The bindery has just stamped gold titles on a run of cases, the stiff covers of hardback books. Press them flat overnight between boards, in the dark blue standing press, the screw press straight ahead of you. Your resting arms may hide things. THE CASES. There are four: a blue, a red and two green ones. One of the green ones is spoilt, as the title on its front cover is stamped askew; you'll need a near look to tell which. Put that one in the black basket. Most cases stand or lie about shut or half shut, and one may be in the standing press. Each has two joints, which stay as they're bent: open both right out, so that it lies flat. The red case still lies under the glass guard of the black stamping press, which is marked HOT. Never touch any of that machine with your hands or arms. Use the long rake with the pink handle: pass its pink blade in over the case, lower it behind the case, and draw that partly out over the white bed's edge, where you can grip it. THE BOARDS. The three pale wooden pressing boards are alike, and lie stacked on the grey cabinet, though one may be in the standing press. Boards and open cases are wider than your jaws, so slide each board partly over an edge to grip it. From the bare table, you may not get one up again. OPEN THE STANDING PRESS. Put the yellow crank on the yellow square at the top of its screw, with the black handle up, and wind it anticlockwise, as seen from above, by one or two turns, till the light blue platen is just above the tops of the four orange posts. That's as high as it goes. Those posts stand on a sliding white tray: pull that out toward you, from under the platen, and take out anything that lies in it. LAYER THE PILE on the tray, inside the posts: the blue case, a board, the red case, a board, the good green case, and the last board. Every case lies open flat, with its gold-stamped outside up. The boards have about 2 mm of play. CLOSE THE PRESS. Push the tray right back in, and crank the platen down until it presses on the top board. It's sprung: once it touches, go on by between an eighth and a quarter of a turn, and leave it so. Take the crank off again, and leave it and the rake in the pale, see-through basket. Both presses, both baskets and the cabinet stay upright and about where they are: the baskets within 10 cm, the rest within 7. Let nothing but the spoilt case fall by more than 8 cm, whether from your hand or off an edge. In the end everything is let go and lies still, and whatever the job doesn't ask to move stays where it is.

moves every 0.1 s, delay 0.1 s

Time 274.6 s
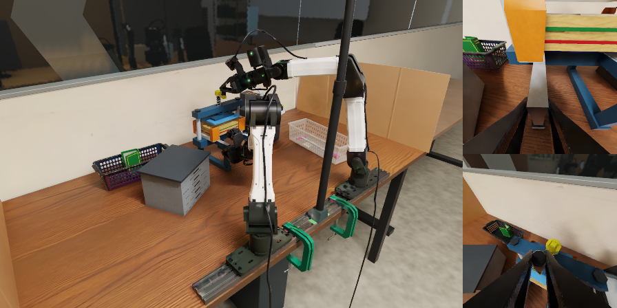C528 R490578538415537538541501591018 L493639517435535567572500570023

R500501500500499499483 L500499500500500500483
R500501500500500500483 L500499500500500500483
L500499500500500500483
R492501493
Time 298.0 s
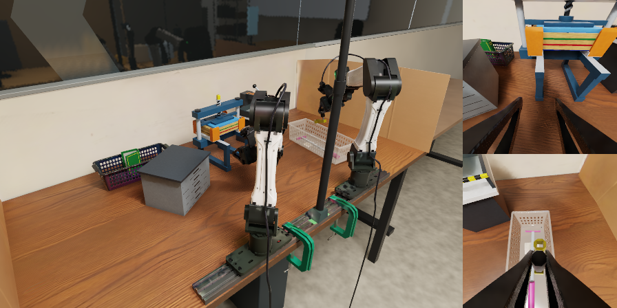C528 R606619576471573562590498544017 L506632503434534567572500570050

R501530497
R501528499
R501529498
R501528496496500500490
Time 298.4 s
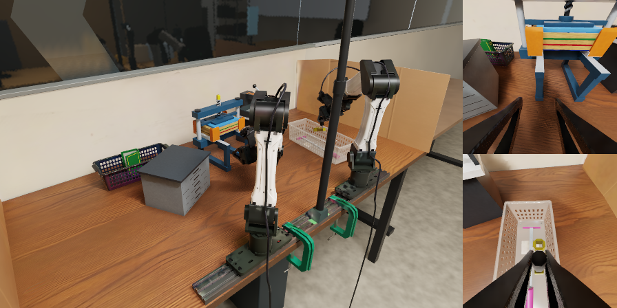C528 R606630575471573562590498544017 L506632503434534567572500570050

R501522498497500500490
R501518499
R500516497
R500514497497500500490
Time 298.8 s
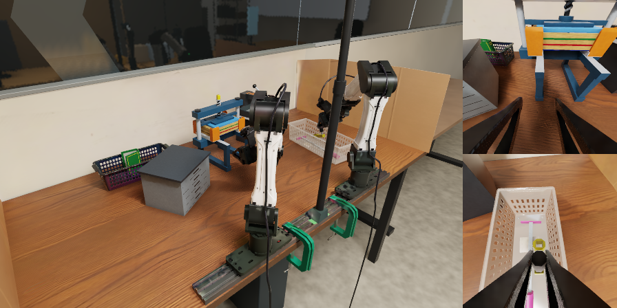C528 R606637575471574560590499544017 L506632503434534567572500570050

R500512497
R500511497
R500511497498500500490
R500511496
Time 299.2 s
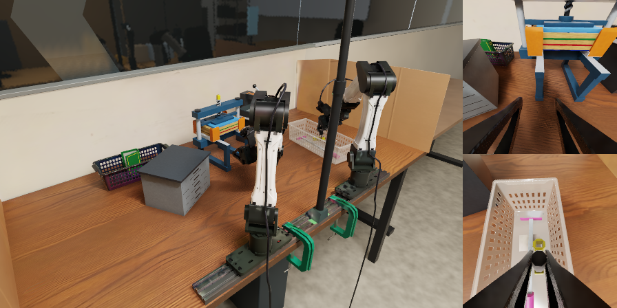C528 R606640574471575559590500544017 L506632503434534567572500570050

R500509497
R500506498
R500504499
R500503499
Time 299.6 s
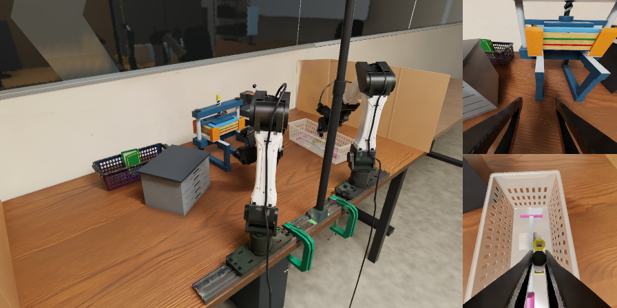C528 R606642573471576559590500544018 L506632503434534567572500570050

R500503499
R500503500
hold
hold
hold
